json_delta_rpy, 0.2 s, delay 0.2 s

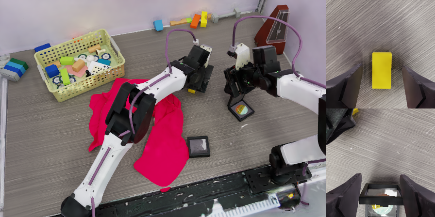R 320 -267 90, 68 27 -68, 37 -93 0, 54. L 408 -162 20, 51 -41 -76, -61 -79 1, 59. Camera -232 131 943, 52 -14 -84, -26 -97 0

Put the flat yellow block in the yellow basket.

{"right": {"position": {"x": 0.3, "y": 0.1, "z": 0.5}}, "left": {"position": {"x": 0.2, "y": 0.0, "z": -2.9}, "rotation": {"roll": 0.2, "pitch": 0.1, "yaw": 0.2}, "grip": 0.67}}
